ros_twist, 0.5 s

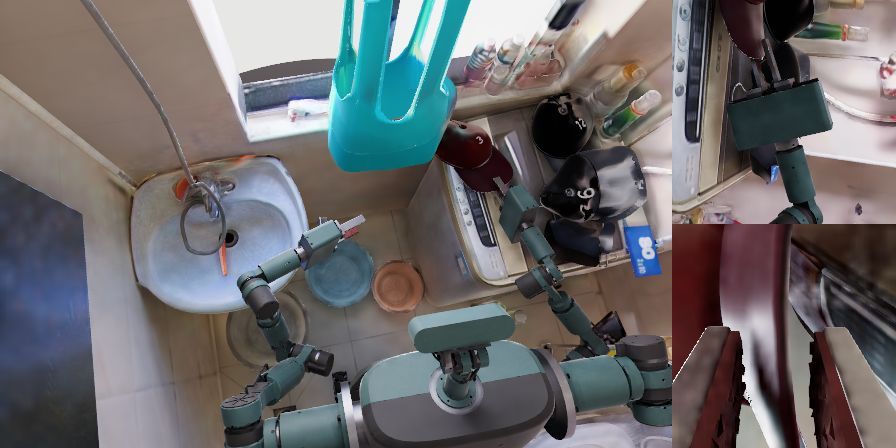R 490 -300 921, 93 14 -35, -35 -6 -94, 14. L 411 105 1051, 35 -91 -23, 11 -20 97, 60. Camera 158 193 2127, 24 -4 -97, -17 -99 0

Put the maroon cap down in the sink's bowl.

right_twist: {linear: {x: -0.023, y: -0.008, z: 0.042}, angular: {x: 0.04, y: -0.30, z: -0.06}}
right_gripper: {position: 0.000}
left_twist: {linear: {x: 0.000, y: 0.000, z: 0.000}, angular: {x: 0.00, y: 0.00, z: 0.00}}
left_gripper: {position: 0.059}
